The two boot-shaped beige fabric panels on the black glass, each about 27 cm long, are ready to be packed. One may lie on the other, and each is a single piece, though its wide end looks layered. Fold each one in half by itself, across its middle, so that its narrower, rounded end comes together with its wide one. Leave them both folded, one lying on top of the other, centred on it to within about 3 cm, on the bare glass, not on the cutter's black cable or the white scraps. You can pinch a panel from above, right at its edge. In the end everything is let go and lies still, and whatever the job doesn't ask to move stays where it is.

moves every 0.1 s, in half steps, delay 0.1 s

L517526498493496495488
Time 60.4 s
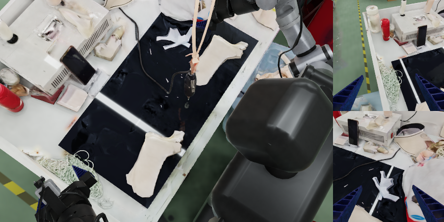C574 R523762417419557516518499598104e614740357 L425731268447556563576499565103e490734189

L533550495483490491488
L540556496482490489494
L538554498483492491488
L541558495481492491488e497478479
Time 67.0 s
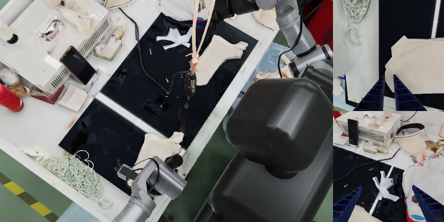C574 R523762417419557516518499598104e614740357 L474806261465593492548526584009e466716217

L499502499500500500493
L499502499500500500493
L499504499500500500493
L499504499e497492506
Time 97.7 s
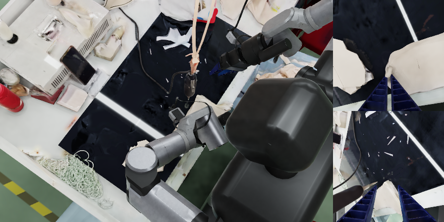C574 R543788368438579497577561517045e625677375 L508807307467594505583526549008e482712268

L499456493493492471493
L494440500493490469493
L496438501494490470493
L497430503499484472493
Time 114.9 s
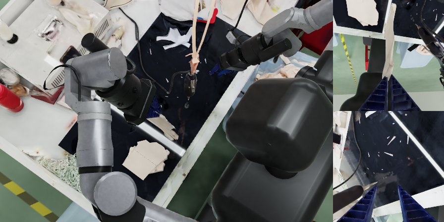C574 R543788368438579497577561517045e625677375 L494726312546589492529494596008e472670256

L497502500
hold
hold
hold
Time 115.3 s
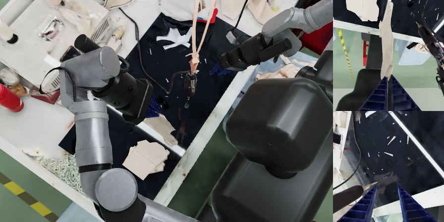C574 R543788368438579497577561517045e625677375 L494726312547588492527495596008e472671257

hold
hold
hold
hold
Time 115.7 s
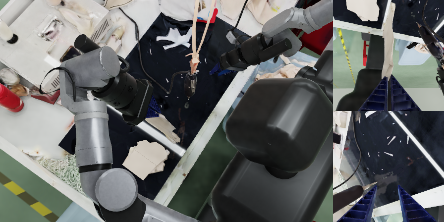C574 R543788368438579497577561517045e625677375 L494726312547588492527495596008e472671257

hold
hold
hold
hold
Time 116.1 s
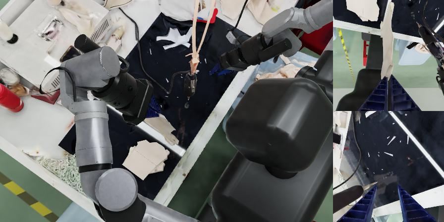C574 R543788368438579497577561517045e625677375 L494726312547588491527495596008e472671257

hold
hold
hold
hold
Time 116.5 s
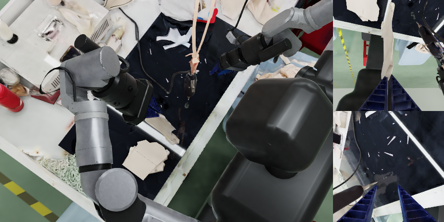C574 R543788368438579497577561517045e625677375 L494726312547588491527495596007e472671257

hold
hold
hold
hold
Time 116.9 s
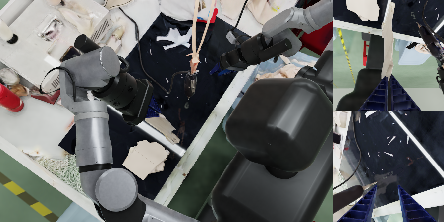C574 R543788368438579497577561517045e625677375 L494726312547588491527495596007e472671257

hold
hold
hold
hold
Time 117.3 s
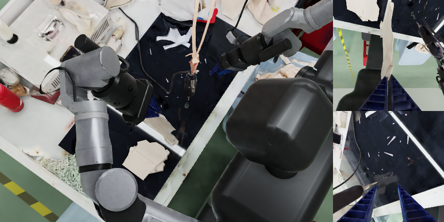C574 R543788368438579497577561517045e625677375 L494726312547588491527495596007e472671257

hold
hold
hold
hold
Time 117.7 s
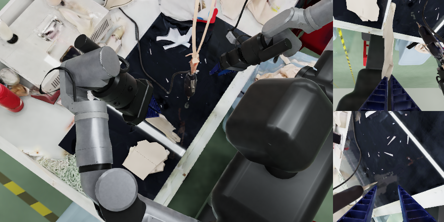C574 R543788368438579497577561517045e625677375 L494726312547588491527495596007e472671257

hold
hold
hold
hold
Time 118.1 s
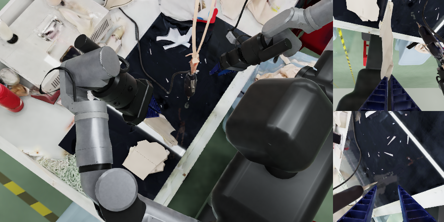C574 R543788368438579497577561517045e625677375 L494726312547588491527495596007e472672256

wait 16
L485522484497500500494
L473544468496502501494
L469550463494502503494
L471546462494504503494
L468546459494506503494
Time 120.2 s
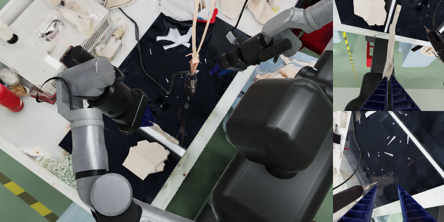C574 R543788368438579497577561517045e625677375 L488735305545588487530498595007e470674253

L469542460496506504494e492498483
L470542457491512508494e500492497
L466542453487520512494
L476530468490514509494
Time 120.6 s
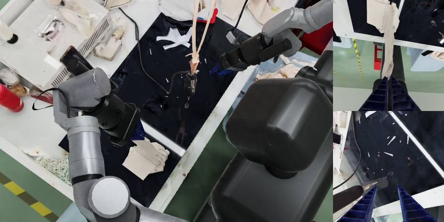C574 R543788368438579497577561517045e625677375 L481745296539589477539506592007e469675252

L476528468488514511494
L468538456485520513494
L480528469488514508494
L479528468490512507494e507490507
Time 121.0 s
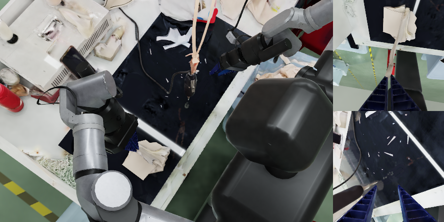C574 R543788368438579497577561517045e625677375 L476751289529589466548517586007e469676253

L471538459489518512494e504490504
L472530463491514511494
L476532465494512505494
L470542457497512506494
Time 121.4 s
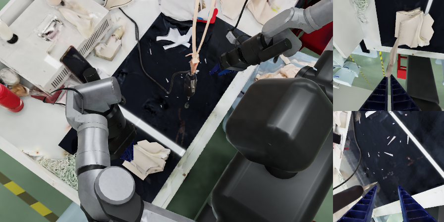C574 R543788368438579497577561517045e625677375 L470757282519589458556525579007e469676253

L471542456497512506494
L471542456498514507494
L472542458500516506494
L475538461498514504494
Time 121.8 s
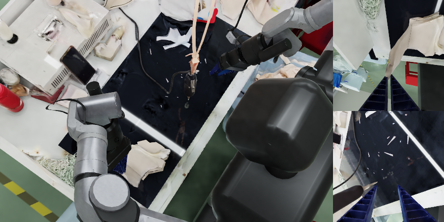C574 R543788368438579497577561517045e625677375 L464766273510589456563529573007e467678249

L486524475500506503494e490520480
L488520481501506501494e490520477
L490522482503510503494
L491522484503510503494
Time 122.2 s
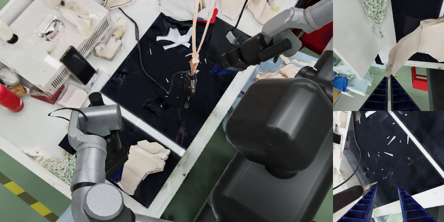C574 R543788368438579497577561517045e625677375 L460771268505590456566530568007e465680245

L492516485501506501494
L491514487500506503494
L493512490501506504494
L498510491e492514483
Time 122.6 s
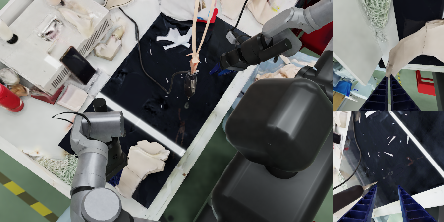C574 R543788368438579497577561517045e625677375 L459774266501590457569531565007e464681242

L495508491501502501494e494516484
L499508493
L497506494501504501494
L496508496
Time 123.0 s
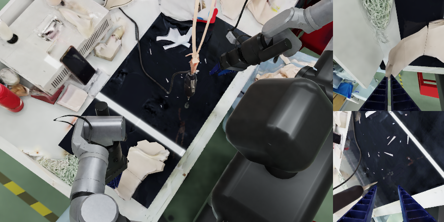C574 R543788368438579497577561517045e625677375 L458776264499590457570531564007e463683240

L497506497
hold
hold
hold
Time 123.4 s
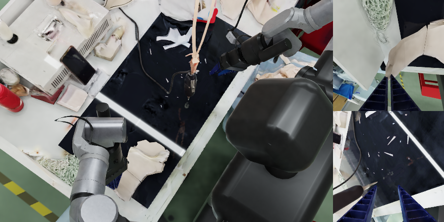C574 R543788368438579497577561517045e625677375 L457776264498590457570532564007e463683240

hold
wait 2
L514490522494490497494
L533478546490478495494
L527480545494482497494
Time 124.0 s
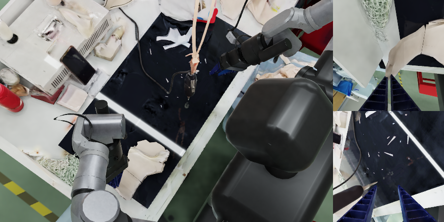C574 R543788368438579497577561517045e625677375 L461774268504589454566533568007e465684245

L523484541494478497494
L533484546492470497494
L540490556493468501494
L538496554494466503494
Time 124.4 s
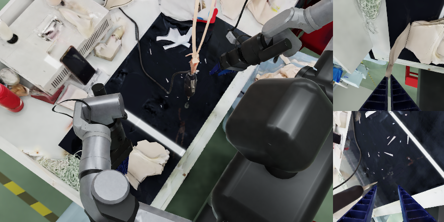C574 R543788368438579497577561517045e625677375 L468772277514586451552536578007e469688255

L538502554497466506494
L537508553500466508495
L539516551502468509495
L537524550504470513495
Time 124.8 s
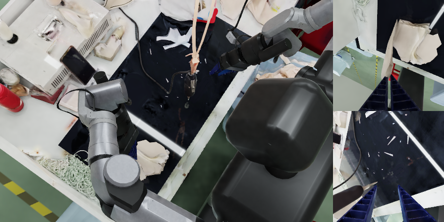C574 R543788368438579497577561517045e625677375 L475774288521587455528539588007e473691263

L537530547505472514495
L537534544506474516495
L533540540509476519495
L529546535509480522495
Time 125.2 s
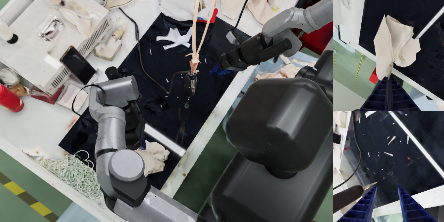C574 R543788368438579497577561517045e625677375 L482781298518592464503536593007e475692265

L524546527509484522495
L519540521509488519495
L516532515508492515495
L511516509504498507495
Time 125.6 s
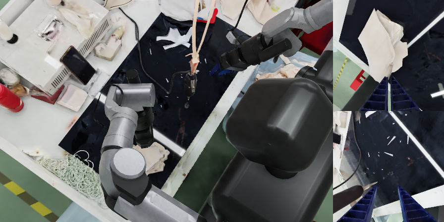C574 R543788368438579497577561517045e625677375 L485790303508596472488529595007e475692266

L507514505503498506495
L504518507504496510495e497514497
L507518505504498510495e499516496
L513516502504498504495
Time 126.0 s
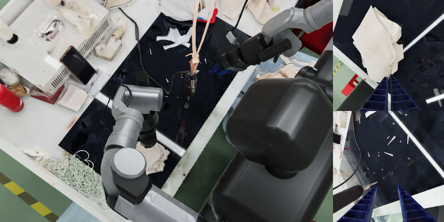C574 R543788368438579497577561517045e625677375 L486794305502597474484526595006e475694266

L508512503503500503495
L504510502501500504495
L506510503501498504495
L506510503503498503495
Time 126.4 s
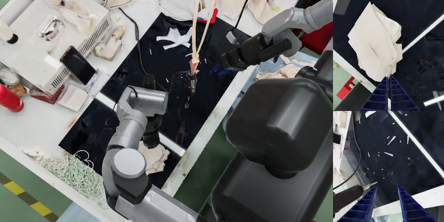C574 R543788368438579497577561517045e625677375 L487796305499597476482524595006e475695266

L506510503504500504495
L503506500
L503502500500500500521e499512496
L501500501500500500521e499512496
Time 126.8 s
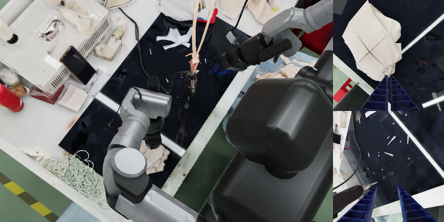C574 R543788368438579497577561517045e625677375 L487797306497597478482522596011e475695266

L503500500500498500514
hold
hold
hold
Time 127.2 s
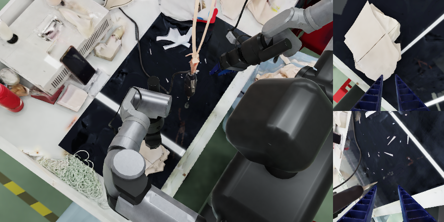C574 R543788368438579497577561517045e625677375 L487798306497597478481522596025e475696266

hold
hold
hold
hold
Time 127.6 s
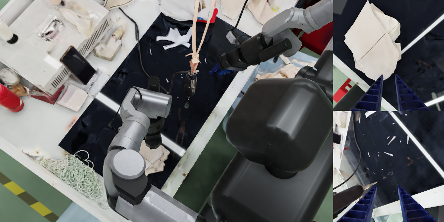C574 R543788368438579497577561517045e625677375 L487797306497597478481522596025e475695265

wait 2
L500484500500500500505
L500470500497500500505
L494448503500500500514
L488432505500502500512
L474418507500500500521
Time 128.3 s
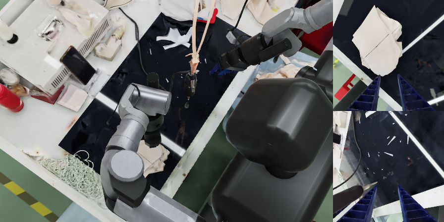C574 R543788368438579497577561517045e625677375 L486787305497597476481523595041e474690264

L463410509500500500515
L447412510501500501517
L443420511503500500511e492476485
L466456507501498501506e493492490
